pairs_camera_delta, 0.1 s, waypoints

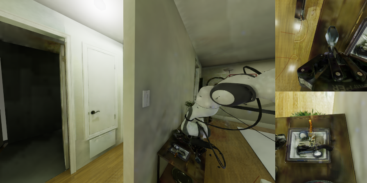R 522 564 679, 1 100 3, -89 0 46, 9. Camera 643, 1 -100 -6

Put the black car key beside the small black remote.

position x=+0 y=+23 z=-3 rotation rx=+1.4 ry=+0.6 rz=+1.8 grip=-9
